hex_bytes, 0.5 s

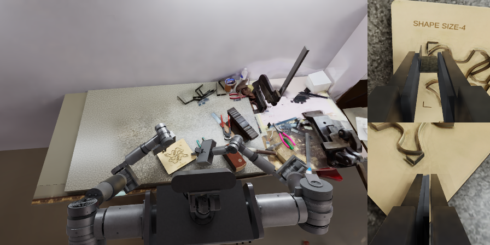R 31 1209 516, -69 70 19, 28 1 96, 0. L -152 1160 520, -5 100 3, 80 2 60, 11. Camera 1246, -2 85 53, 100 2 0

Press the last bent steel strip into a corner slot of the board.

800800800800800800FFF4937C78C97E28168C8F02
